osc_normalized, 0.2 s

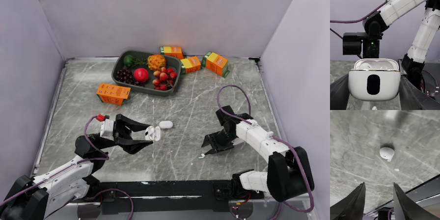R 166 -185 60, 0 22 -97, -94 -32 -7, 34. L 131 59 294, 4 -91 41, -100 -4 1, 54. Camera -191 15 961, 53 -2 -85, -2 -100 1

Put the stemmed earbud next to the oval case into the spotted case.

[-0.001, 0.002, -0.015, -0.004, 0.016, -0.050, 0.23, 0.000, 0.000, 0.000, 0.000, 0.000, 0.000, 0.70]
